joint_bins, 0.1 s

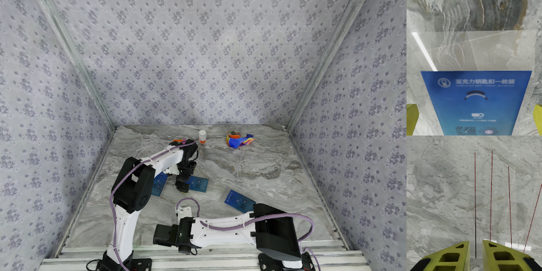R joints 81 115 79 -48 21 71, 117 75 28, 36 5 -93, 16 -99 1, 9. L joints -31 124 95 -58 9 -106, 348 70 19, -6 -15 -99, 97 -25 -2, 92. Camera -76 25 811, 68 -3 -73, -3 -100 1

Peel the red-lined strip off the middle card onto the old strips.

128 126 126 131 128 128 0 128 128 127 129 128 127 255
